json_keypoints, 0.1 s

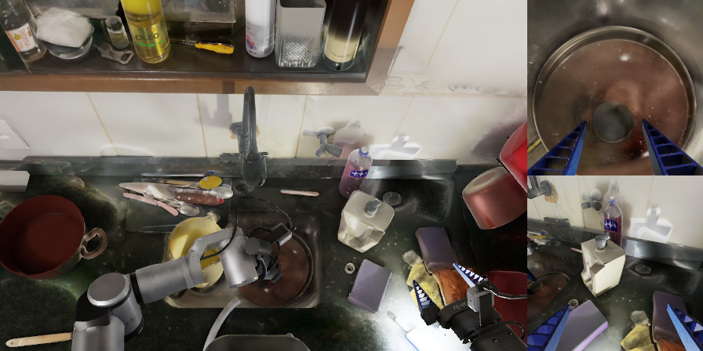R 338 -420 191, 89 36 -28, 38 -93 0, 103. L 443 -65 -37, 29 -35 -89, -76 -65 0, 61. Camera 36 -18 1160, 49 -2 -87, 0 -100 2
{"right": {"points": [231.4, -463.9, 224.1, 314.8, -363.3, 190.6, 361.4, -477.6, 190.9]}, "left": {"points": [408.4, -23.7, 70.3, 412.3, -91.5, -36.7, 474.4, -38.8, -36.9]}}

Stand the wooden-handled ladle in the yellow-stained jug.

{"left": {"points": [393.3, -18.4, 107.0, 395.9, -85.8, -0.5, 459.5, -33.4, -0.2]}}
